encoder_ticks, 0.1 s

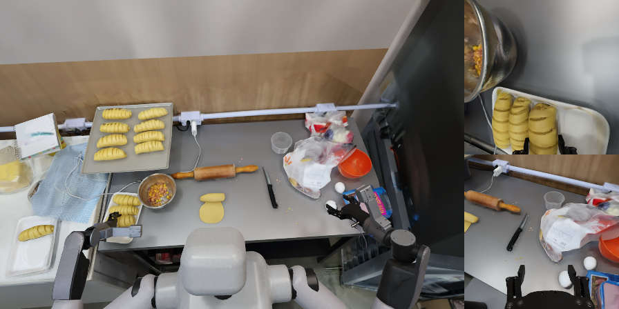R joints -64 46 106 -123 48 59 71, 259 -421 228, 75 33 -57, 41 -91 1, 70. L joints 74 56 -76 -127 7 -1 -66, 302 440 33, 50 -3 -86, -86 5 -50, 47. Camera -97 -18 1144, 54 -3 -84, -6 -100 0
1320,2567,3251,654,2599,2720,2856,70,2885,2683,1183,599,2129,2041,1298,47

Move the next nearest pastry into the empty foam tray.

1320,2567,3251,654,2599,2720,2856,70,2877,2684,1160,597,2113,2042,1270,45
